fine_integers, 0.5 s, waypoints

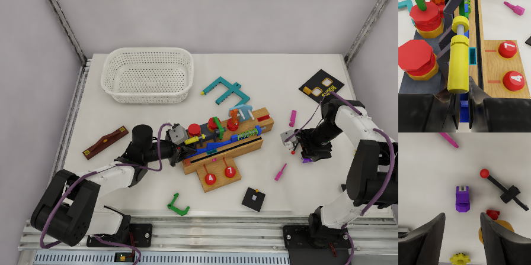R 265 -320 62, -3 26 -97, 99 13 1, 50. L 253 78 103, 35 -91 -24, -93 -36 1, 9. Camera -182 46 958, 50 1 -86, 1 -100 -1
26478,-31964,6235,-19335,-22117,-2593,5002,25311,7847,10266,16862,-11479,13157,874

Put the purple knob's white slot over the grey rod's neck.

26785,-31640,3304,-19428,-22429,-2588,5072,25319,7852,10162,16893,-11470,13126,404
